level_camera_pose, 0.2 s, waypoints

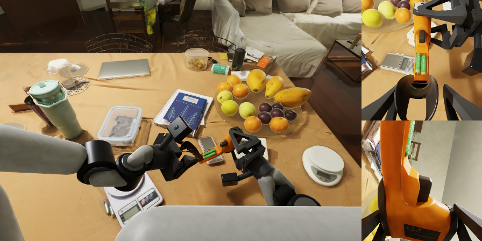R 161 438 345, -50 -1 87, -20 -97 -12, 72. L 24 411 276, 75 51 42, 48 2 -88, 50. Base. Camera 591, 0 71 70, 100 0 0
R540609336450499587480403488072 L506603319575551542548502412050 B500500500

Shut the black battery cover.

R540609336450500587480403489032 L507605320577549541546502411045
